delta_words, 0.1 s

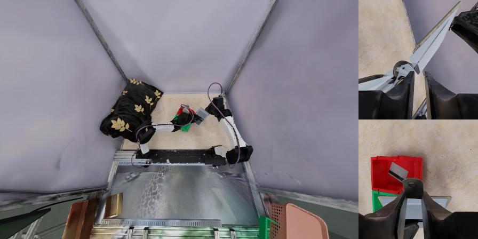R 215 716 497, -4 65 76, 80 48 -37, 20. L 146 772 449, 78 20 60, 43 -86 -27, 13. Camera 972, -3 87 49, 100 4 0

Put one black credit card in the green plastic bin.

R right 0 close 11 L right 1 up 3 tipaway 0 open 1
